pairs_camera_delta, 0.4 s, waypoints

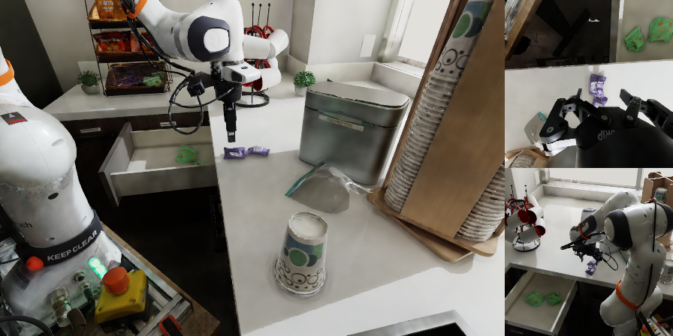R -65 -99 752, 0 84 55, -12 -54 83, 88. Camera 407, 0 -83 -55

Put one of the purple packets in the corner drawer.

position x=+10 y=-3 z=-3 rotation rx=+0.4 ry=+1.1 rz=+0.2 grip=+1
